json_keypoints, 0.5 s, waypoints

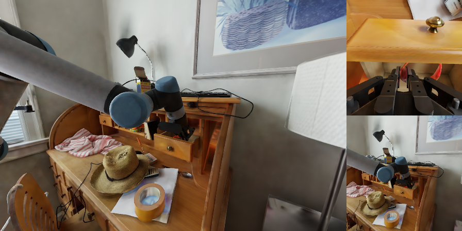R 657 -474 223, 51 -1 -86, 1 100 -1, 11. Camera 196 -695 436, 83 52 -19, 53 -85 1
{"arm": {"points": [596.4, -473.2, 326.1, 657.3, -489.6, 222.9, 657.5, -458.9, 222.7]}}

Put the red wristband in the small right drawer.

{"arm": {"points": [600.6, -469.7, 310.3, 660.8, -480.0, 206.4, 660.9, -460.0, 206.4]}}
